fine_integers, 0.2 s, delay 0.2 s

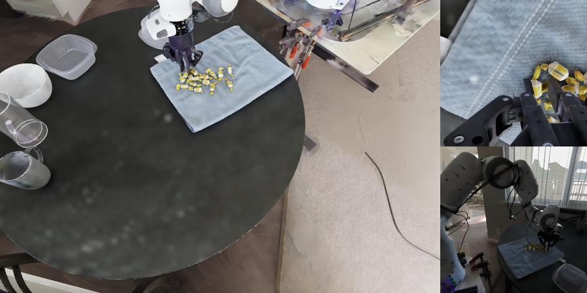R 639 -93 39, 0 -1 -100, -48 88 0, 24. Camera 973 466 695, -30 -34 -89, -75 66 0
63853,-9290,3859,7780,-30390,72,2366

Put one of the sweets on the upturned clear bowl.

64060,-9430,2209,7908,-30401,-9,2335
